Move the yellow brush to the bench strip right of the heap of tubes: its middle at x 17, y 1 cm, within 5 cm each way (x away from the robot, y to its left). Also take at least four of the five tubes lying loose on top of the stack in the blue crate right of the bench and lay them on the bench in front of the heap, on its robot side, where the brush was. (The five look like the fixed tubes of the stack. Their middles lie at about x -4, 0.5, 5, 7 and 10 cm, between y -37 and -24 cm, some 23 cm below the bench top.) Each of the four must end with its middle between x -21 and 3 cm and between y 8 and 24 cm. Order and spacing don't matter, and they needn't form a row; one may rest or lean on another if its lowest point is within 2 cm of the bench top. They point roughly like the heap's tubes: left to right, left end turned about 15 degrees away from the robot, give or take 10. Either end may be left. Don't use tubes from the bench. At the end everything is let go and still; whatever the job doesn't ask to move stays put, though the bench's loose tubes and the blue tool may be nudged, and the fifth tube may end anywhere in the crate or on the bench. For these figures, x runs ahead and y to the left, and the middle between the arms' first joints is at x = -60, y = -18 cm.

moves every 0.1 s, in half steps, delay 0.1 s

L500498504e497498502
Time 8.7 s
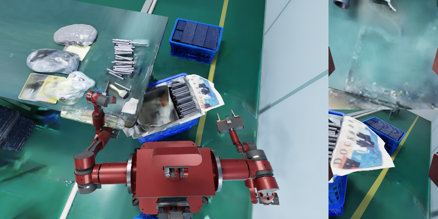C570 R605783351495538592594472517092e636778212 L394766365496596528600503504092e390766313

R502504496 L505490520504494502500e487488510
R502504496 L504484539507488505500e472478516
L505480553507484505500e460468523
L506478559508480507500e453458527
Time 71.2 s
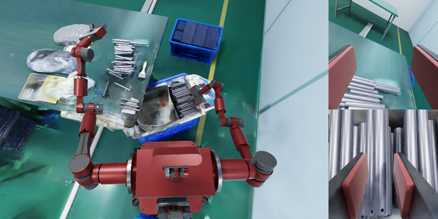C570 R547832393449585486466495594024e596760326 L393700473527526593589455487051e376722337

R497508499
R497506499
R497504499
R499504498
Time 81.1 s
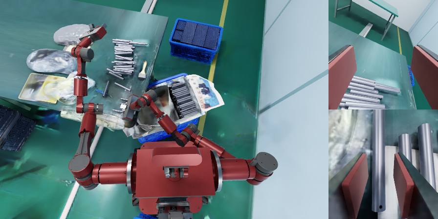C570 R425767349447584514520496598024e523733294 L393700473527526593589455487051e376722337

R596432555e525514532
R632418560e533520541
R642416550e536520542
R626432531e532516535
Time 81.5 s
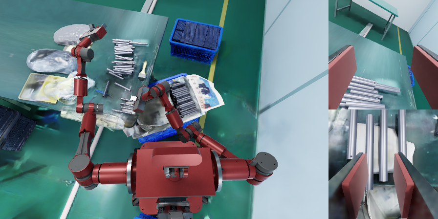C570 R447752359448584515520495598024e527735300 L393700473527526593589455487051e376722337

R582460515e522510522
R533488504e509506508
R505498501
hold
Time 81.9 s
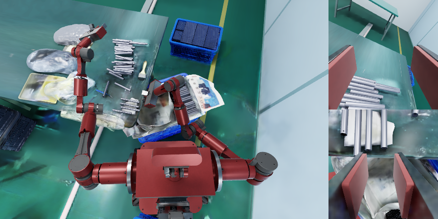C570 R461745362448584515521496598024e531737304 L393700473527526593589455487051e376722337

hold
hold
hold
hold
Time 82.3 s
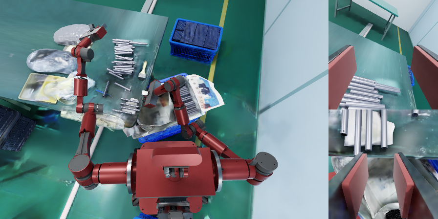C570 R461745362448584515521496598024e531737304 L393700473527526593589455487051e376722337

hold
hold
hold
hold
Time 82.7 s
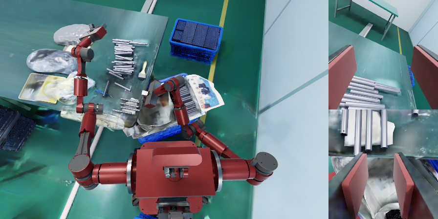C570 R461745362448584515521496598024e531737304 L393700473527526593589455487051e376722337

hold
hold
hold
hold
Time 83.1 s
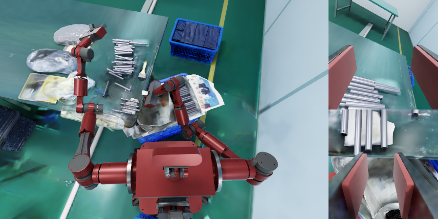C570 R461745362448584515521496598024e531737304 L393700473527526593589455487051e376722337

done
